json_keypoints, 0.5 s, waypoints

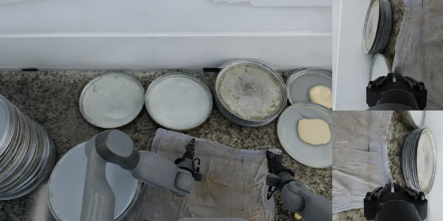R 484 -431 70, 76 -1 -65, 65 -8 76, 10. L 533 -91 86, 82 -27 -51, -51 6 -86, 10. Camera 72 34 1268, 46 0 -89, 1 -100 0
{"right": {"points": [392.6, -430.0, 147.6, 473.9, -429.6, 58.1, 493.5, -432.0, 81.0]}, "left": {"points": [435.3, -57.6, 147.1, 525.8, -89.7, 73.6, 541.0, -91.3, 99.0]}}

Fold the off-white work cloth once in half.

{"right": {"points": [390.5, -429.9, 149.5, 473.8, -429.8, 62.3, 489.6, -431.8, 80.8]}, "left": {"points": [433.1, -57.5, 148.7, 525.3, -89.8, 78.0, 537.5, -91.2, 98.6]}}
